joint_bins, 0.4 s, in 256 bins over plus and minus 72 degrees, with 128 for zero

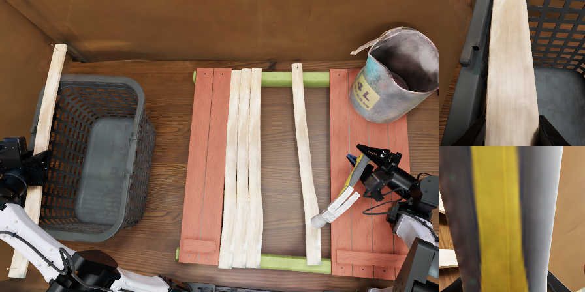R joints -20 103 37 65 -74 -49, 389 -219 201, 59 80 1, 54 -40 74, 36. L joints 58 116 120 -62 43 44, 355 594 284, 78 -3 -62, -1 -100 4, 35. Camera 156 7 1128, 26 13 -96, 4 -99 -13

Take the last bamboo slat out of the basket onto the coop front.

128 128 128 128 128 128 0 118 114 115 132 121 118 0
